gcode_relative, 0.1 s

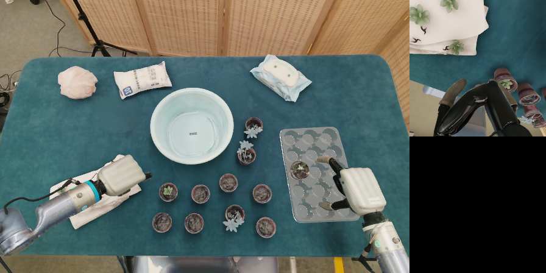R 341 -325 156, 27 63 -72, 94 -1 34, 102, tips -24 72 137, -34 160 141, -29 81 87, -42 78 75, -55 82 61. L 381 180 95, -27 -16 -95, 49 -87 0, 38, tips 29 90 118, 49 123 135, 46 76 89, 53 76 66, 69 76 56. Camera 209 -26 859, 37 0 -93, -6 -100 -2

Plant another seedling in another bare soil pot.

T2 G91 G1 X2.1 Y8.5 Z-1.8 A0.3 B-0.4 C-0.5 S45.5
